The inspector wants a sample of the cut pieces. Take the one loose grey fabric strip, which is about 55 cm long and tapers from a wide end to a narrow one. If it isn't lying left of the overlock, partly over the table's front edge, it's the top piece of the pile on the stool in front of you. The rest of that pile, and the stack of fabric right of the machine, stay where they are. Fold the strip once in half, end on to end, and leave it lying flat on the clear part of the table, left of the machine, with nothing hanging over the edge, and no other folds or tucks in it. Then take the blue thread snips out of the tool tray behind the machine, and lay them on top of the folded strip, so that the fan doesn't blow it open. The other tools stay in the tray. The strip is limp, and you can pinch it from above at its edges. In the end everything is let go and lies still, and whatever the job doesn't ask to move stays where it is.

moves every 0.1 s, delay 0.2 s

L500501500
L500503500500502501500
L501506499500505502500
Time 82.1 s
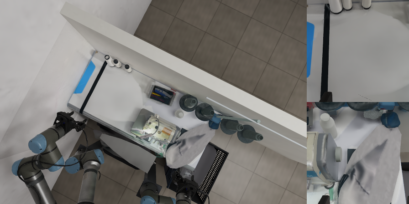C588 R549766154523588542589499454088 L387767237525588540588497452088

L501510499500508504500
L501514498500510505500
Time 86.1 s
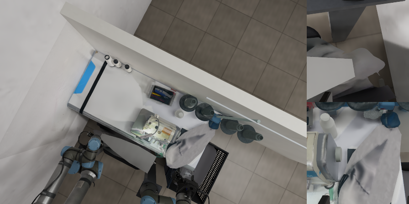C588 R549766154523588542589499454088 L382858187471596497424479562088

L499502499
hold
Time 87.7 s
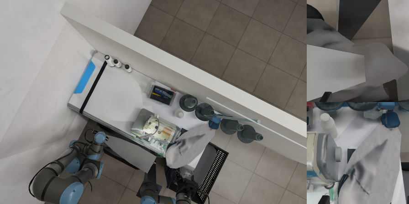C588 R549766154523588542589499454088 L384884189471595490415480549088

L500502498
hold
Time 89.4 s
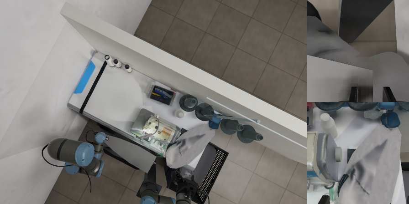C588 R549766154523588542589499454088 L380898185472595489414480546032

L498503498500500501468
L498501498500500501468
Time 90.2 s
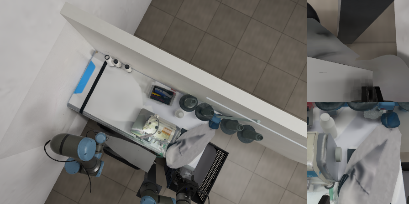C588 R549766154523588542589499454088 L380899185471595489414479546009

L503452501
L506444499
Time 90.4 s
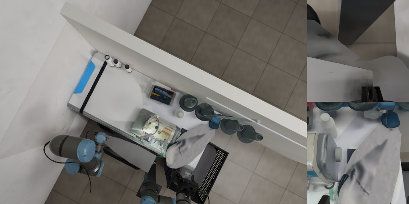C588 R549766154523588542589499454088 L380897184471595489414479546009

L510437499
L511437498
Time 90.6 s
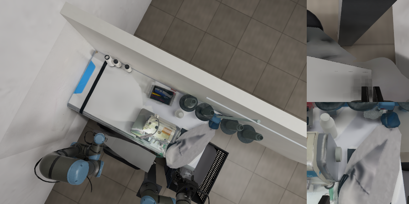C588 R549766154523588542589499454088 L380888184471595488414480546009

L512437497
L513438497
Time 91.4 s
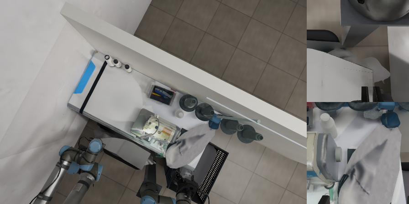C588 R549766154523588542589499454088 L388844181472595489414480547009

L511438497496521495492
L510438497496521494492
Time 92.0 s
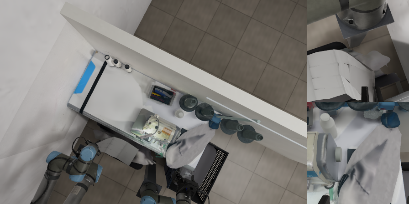C588 R549766154523588542589499454088 L394810179477597490433491574009

L502478506500522499492
L501482506501521500492
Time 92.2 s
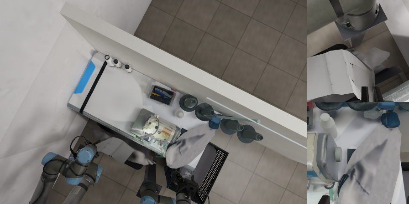C588 R549766154523588542589499454088 L395802180477597492443494582009

L501485506502522500492
L501485507502521500492
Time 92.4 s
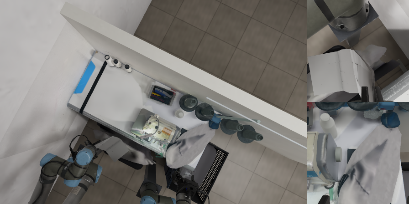C588 R549766154523588542589499454088 L396798181477597495454494589009

L501485508502522500492
L500486508502521500492
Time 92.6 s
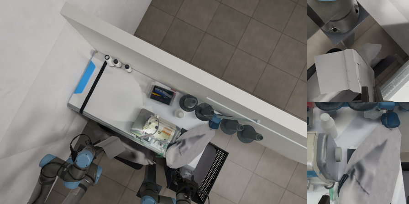C588 R549766154523588542589499454088 L396796182477597499467493594009

L500486508503522500492
L500486509503521500492
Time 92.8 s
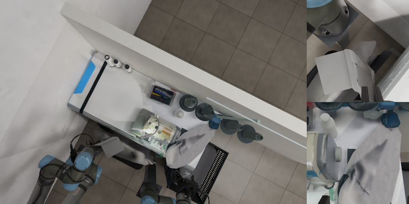C588 R549766154523588542589499454088 L396793183477597503480492598009

L501486509502522500492
L501486509502521500492
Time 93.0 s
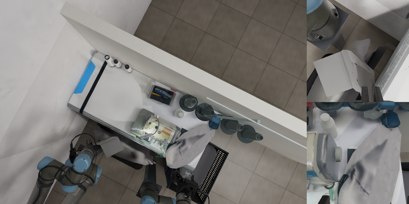C588 R549766154523588542589499454088 L396791185477597508493491599009

L501486509502522500492
L500486509503521500492
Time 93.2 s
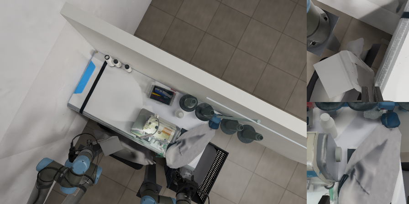C588 R549766154523588542589499454088 L396789186479597512507490599009

L500486510502522500492
L500486509502521500492
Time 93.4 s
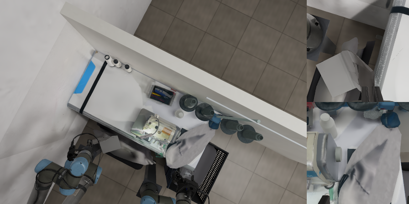C588 R549766154523588542589499454088 L396786188480597516520488597009

L500491506501514500492
L500495503501506500492
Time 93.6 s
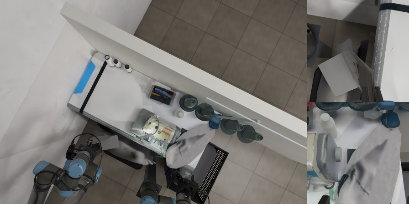C588 R549766154523588542589499454088 L396784190483597519533487593009

hold
hold
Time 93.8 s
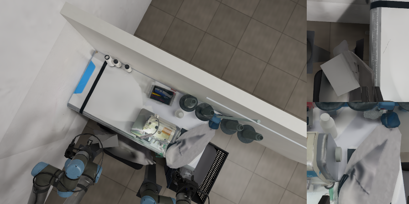C588 R549766154523588542589499454088 L396783191484596521541487590009

hold
hold
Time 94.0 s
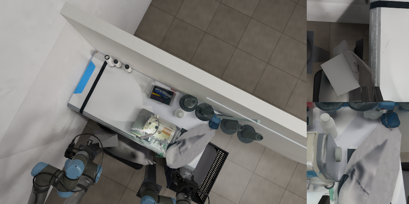C588 R549766154523588542589499454088 L396783191484596521541487590009

L502498505
L507493519502499499492
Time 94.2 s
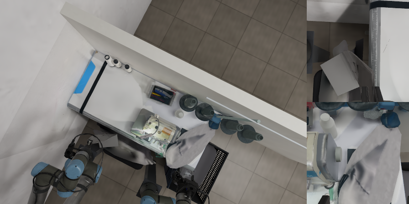C588 R549766154523588542589499454088 L396783191485596521541487590009

L515486540503498499492
L523481563504497498492
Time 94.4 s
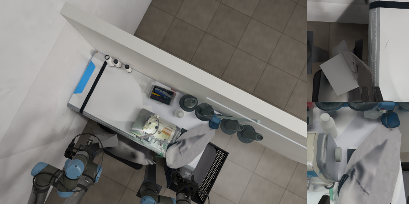C588 R549766154523588542589499454088 L396782192485596522541486590009

L530480582505497498492
L534483598506496498492
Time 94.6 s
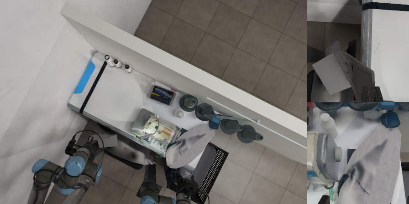C588 R549766154523588542589499454088 L398780197485596523540484590009

L537489611506496498492
L537497620506495497492
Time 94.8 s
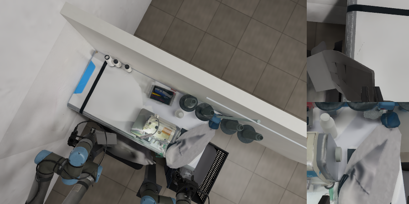C588 R549766154523588542589499454088 L405775215486595527538480590009

L537507623507495497492
L534516620507495497492
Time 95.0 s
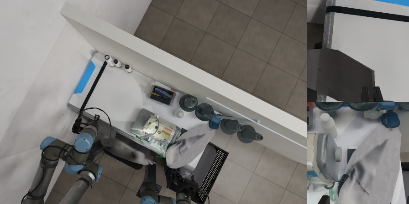C588 R549766154523588542589499454088 L412773235487594530535476590009

L530524613506496498492
L525528601505497498492
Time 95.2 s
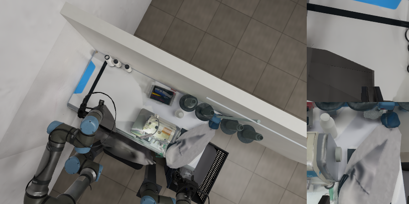C588 R549766154523588542589499454088 L418775258488593534532471590009

L520530584505497498492
L514526564504497499492
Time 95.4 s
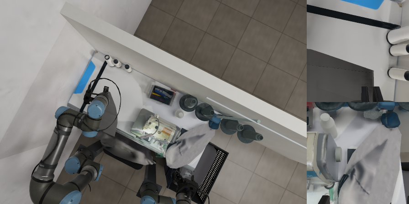C588 R549766154523588542589499454088 L424779278488592537529467590009

L508518540502498499492
L503508518
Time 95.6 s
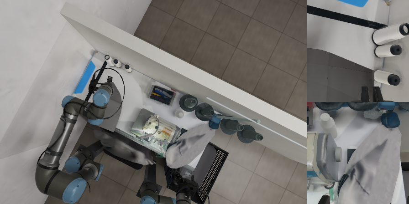C588 R549766154523588542589499454088 L427784292488591540528464589009

L500503504
hold
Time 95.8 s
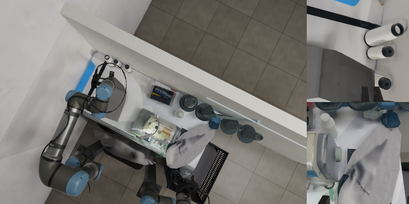C588 R549766154523588542589499454088 L429787299488591541526463589009

hold
hold
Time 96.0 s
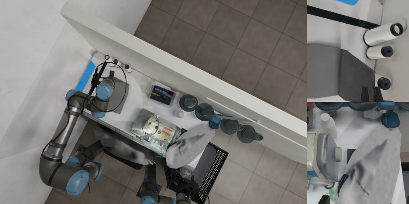C588 R549766154523588542589499454088 L429787300489591541526463589009

hold
hold
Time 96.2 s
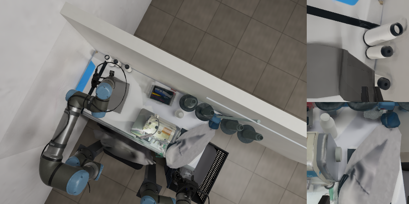C588 R549766154523588542589499454088 L429787300489591541526463589009

L498503498
L495510493
L490520485500502500492
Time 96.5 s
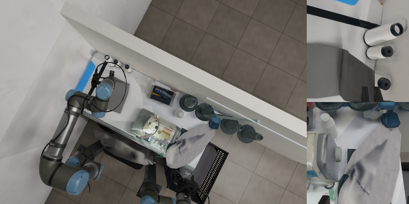C588 R549766154523588542589499454088 L428788300489591541526463589009

L484530476500503500492
L479538467500504500492
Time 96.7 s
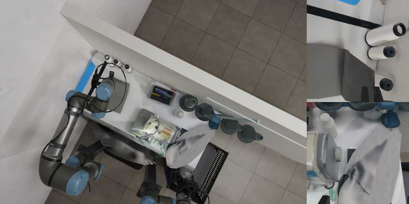C588 R549766154523588542589499454088 L427790298489591541526463589009

L476545459500504500492
L474550452501505500492
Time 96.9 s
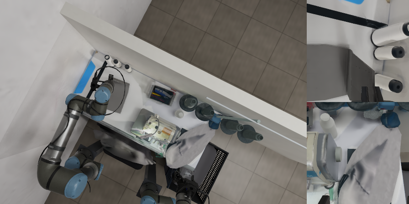C588 R549766154523588542589499454088 L424796294489591541528464589009

L472554445501505500492
L472555440500505500492
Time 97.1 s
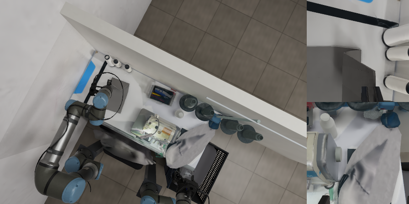C588 R549766154523588542589499454088 L420804286490591541531464588009

L473553438500504500492
L475550439500504500492
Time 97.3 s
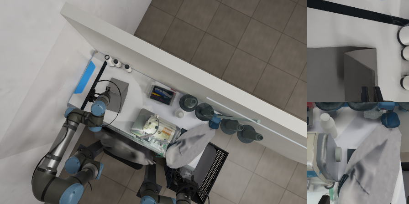C588 R549766154523588542589499454088 L415815276492590542534463587009

L478544442501504500492
L482537450500504500492
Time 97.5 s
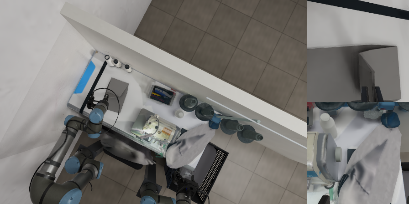C588 R549766154523588542589499454088 L410824265493591542536463586009

L487527461
L492517476
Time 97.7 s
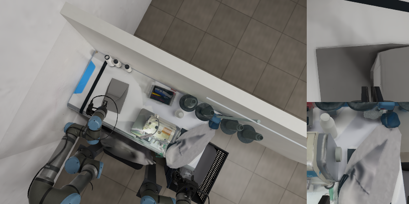C588 R549766154523588542589499454088 L406832254494590542538463585009

L497507489
L499501497
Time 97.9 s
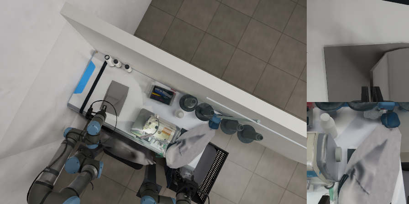C588 R549766154523588542589499454088 L404837248494591542539463584009

hold
hold
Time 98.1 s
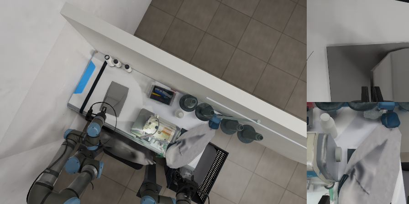C588 R549766154523588542589499454088 L404838246494591542539463584009

hold
hold
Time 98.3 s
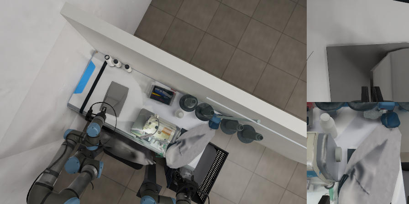C588 R549766154523588542589499454088 L404838246495591542539463584009

L498505497
L497509493
L496512492
L496513492
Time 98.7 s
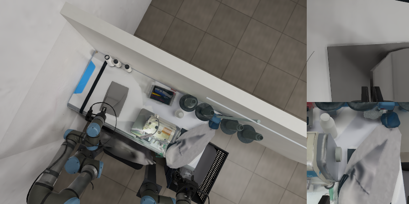C588 R549766154523588542589499454088 L403839245494591542539463584009

L496514493
L497514493
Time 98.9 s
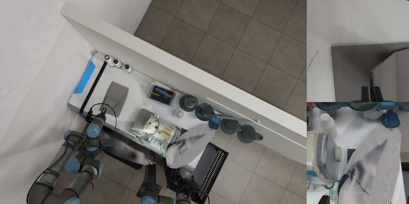C588 R549766154523588542589499454088 L403841244495591542539463584008

L497514493
L497514494
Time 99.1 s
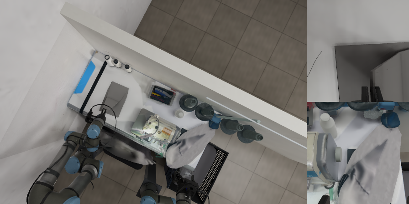C588 R549766154523588542589499454088 L402844242495591542539463584008

L497515494
L498515495
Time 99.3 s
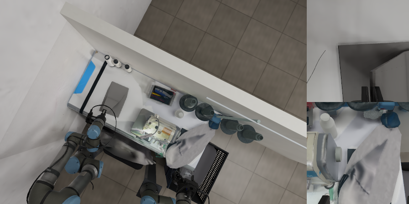C588 R549766154523588542589499454088 L401846241495590542539463584008

L498515496
L498515496
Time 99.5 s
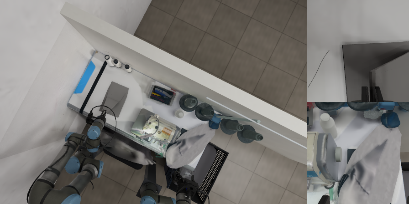C588 R549766154523588542589499454088 L401849240495590542539463584008

L498515497
L498516497
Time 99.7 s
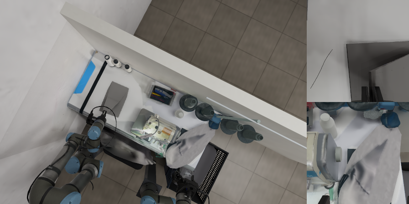C588 R549766154523588542589499454088 L401850239495590542539463584008

L499516498
L499516498
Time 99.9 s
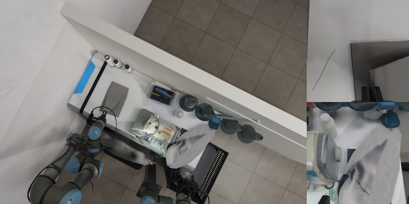C588 R549766154523588542589499454088 L400854239495590542539463584008

L500515499
L500515499
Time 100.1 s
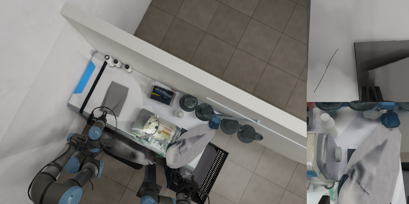C588 R549766154523588542589499454088 L400856238495590542539463584008

L500510499500499500530
L500505499500499500530
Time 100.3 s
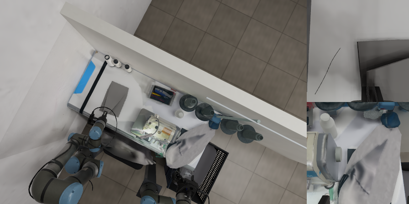C588 R549766154523588542589499454088 L400859238495590542539463584008

L500498499500500500530
L500496498500500500518
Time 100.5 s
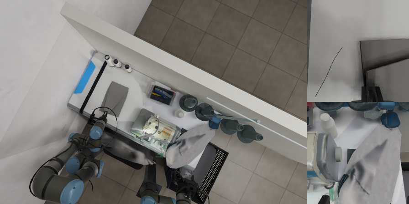C588 R549766154523588542589499454088 L400861238494591542539463584014

L501485495
L501475492
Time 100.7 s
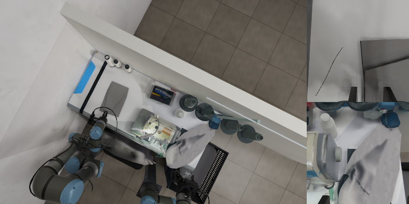C588 R549766154523588542589499454088 L400861238494590542539463585033

L501458494
L501449497
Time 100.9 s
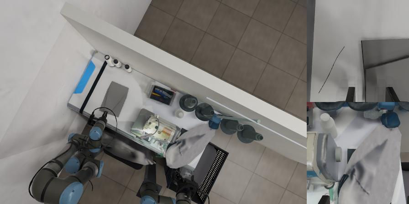C588 R549766154523588542589499454088 L400858237494591542539463585038

L501442500
L501442501
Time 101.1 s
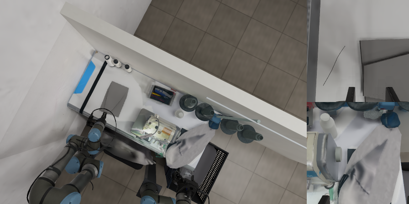C588 R549766154523588542589499454088 L400851235494591542539464585038

L500442501
L500442501
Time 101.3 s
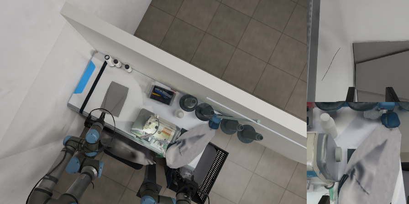C588 R549766154523588542589499454088 L400843235494591542539463585038

L500463501
L501483502
